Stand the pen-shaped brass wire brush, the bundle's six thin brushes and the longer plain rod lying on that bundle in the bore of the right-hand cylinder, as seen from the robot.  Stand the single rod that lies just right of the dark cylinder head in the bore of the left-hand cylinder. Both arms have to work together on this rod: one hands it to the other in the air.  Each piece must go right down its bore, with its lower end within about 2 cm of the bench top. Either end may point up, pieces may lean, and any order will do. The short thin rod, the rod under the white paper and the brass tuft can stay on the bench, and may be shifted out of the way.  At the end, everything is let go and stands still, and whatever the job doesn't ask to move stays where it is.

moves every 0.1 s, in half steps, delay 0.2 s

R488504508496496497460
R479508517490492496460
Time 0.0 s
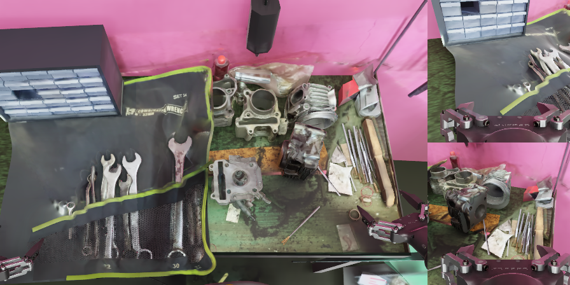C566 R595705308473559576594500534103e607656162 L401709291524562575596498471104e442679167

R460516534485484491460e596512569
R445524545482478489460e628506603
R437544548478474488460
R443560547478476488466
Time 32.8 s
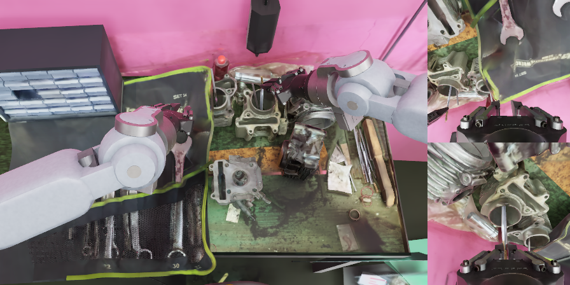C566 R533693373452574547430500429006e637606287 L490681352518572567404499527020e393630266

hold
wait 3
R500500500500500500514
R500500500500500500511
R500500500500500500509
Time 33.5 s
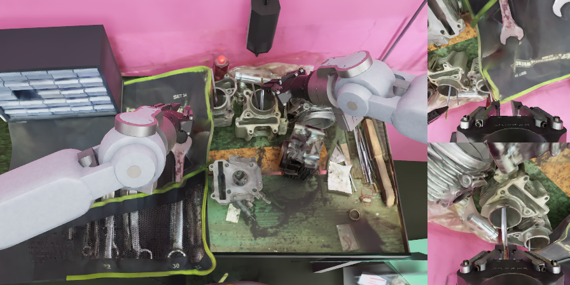C566 R533694373452574547430500429007e637606287 L490681352518572567404499527020e393630266

hold
hold
hold
hold
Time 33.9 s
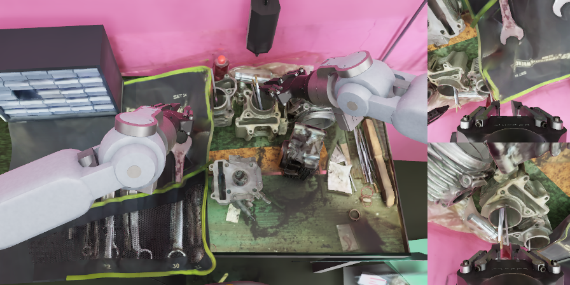C566 R533694373452574547430500429016e637606287 L490681352518572567404499527020e393630266

R508484491495510503500
R518470481492518509500
R529458473486532520492
R538460466481546527492
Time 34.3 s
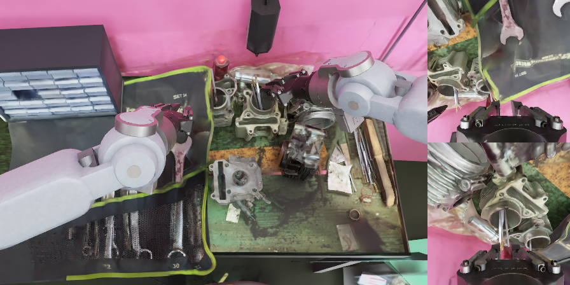C566 R535693372454575547426497433016e638606285 L490681352518572567404499527020e393630266

R544476467478558535495
R544494467475564540500e536510445
R549508466473568540500e532512447
R550506468473568540500
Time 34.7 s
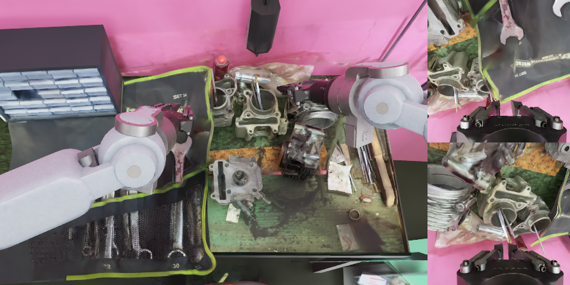C566 R544687367456572553411471465008e646608275 L490681352518572567404499527020e393630266

R546506467472568542500
R550508470473568540500
R548506470473568540500
R550506470474568542500
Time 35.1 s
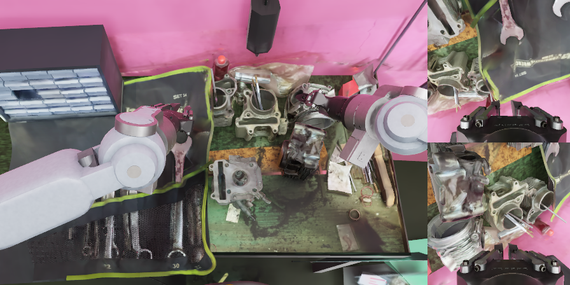C566 R554689361463571560420443519008e651611264 L490681352518572567404499527020e393630266

R550510470476568543500
R550512470476568543500
R548516470478568545500
R550520472480568545500
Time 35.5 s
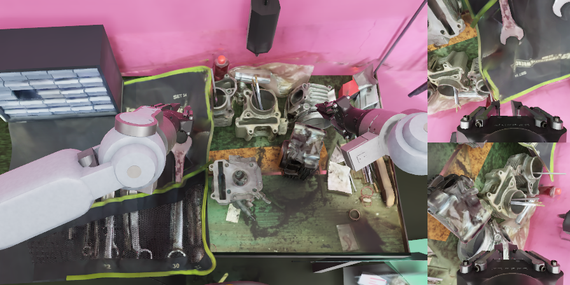C566 R565691356472573562461432562008e655613255 L490681352518572567404499527020e393630266

R552530470484568544500
R551534472486568544500
R551540466486568546500
R552538470488568547500
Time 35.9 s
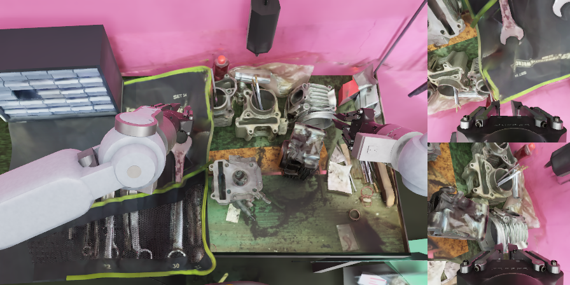C566 R575695351479573565520438576008e657614247 L490681352518572567404499527020e393630266

R548538470488568545500
R550540470488570545500
R546540469488568547500
R550540468488568547500
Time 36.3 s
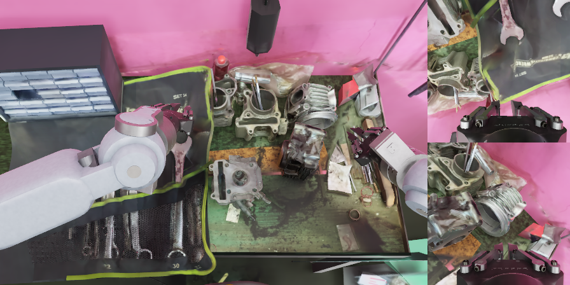C566 R586703346489573568573460555008e658614240 L490681352518572567404499527020e393630266

R550552472489564543500
R551566474489558539500
R536570480492534521500
R522564490497512506500
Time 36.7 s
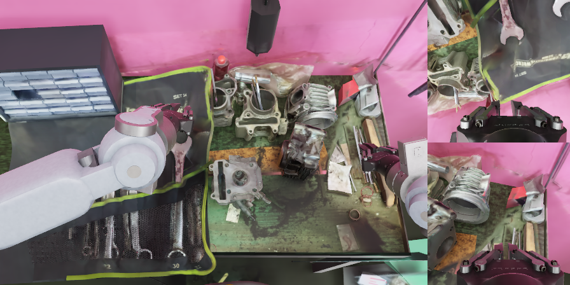C566 R595712340496575566599493515008e658613238 L490681352518572567404499527020e393630266

R507548493
R507536495e495492528
R502518498e497490520
R501502504
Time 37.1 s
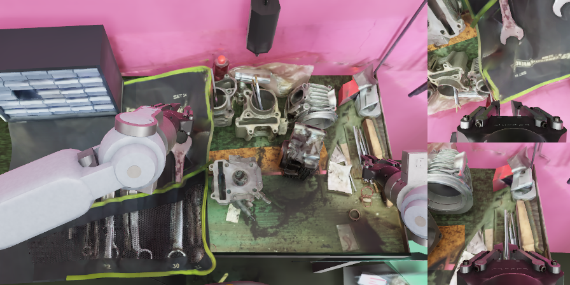C566 R599723338498577564600499504008e658614241 L490681352518572567404499527020e393630266

R501494506
hold
hold
hold
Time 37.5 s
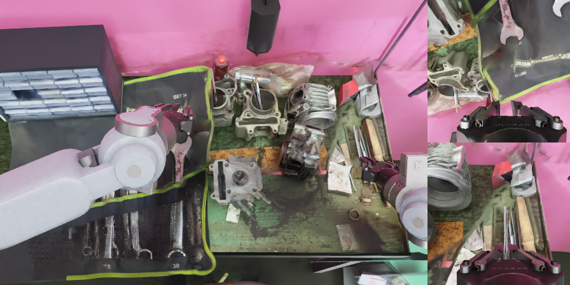C566 R599725338498577564600499505008e658614244 L490681352518572567404499527020e393630266

R498508502
R498518500
R498524498
R501524494
R501518496
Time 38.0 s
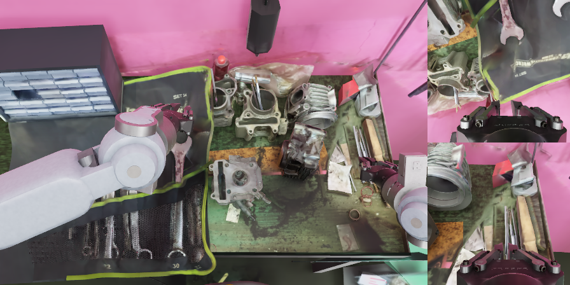C566 R599726338498576565600499504008e657614245 L490681352518572567404499527020e393630266

R501514494e497496518
R500514490e497494518
R500516488
R500514488496502499491
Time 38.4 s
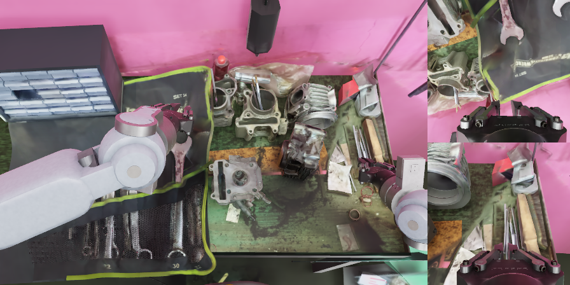C566 R599728339498575566600499504008e657614248 L490681352518572567404499527020e393630266

R502514486494502499491
R500514486
R498514486
R498514486
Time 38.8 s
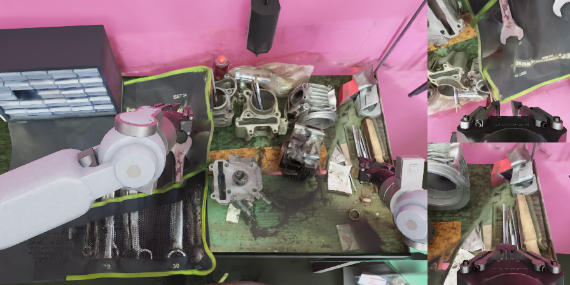C566 R599728339499575566600499503003e657613249 L490681352518572567404499527020e393630266

R498514486
R498502486
R498492486
R494478487
R487466496
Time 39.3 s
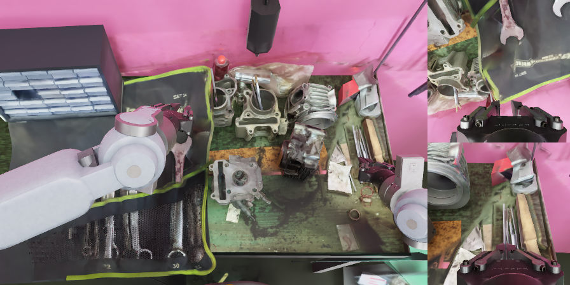C566 R599728338499576565600499504003e657613249 L490681352518572567404499527020e393630266

R487474502
R492488501
hold
hold
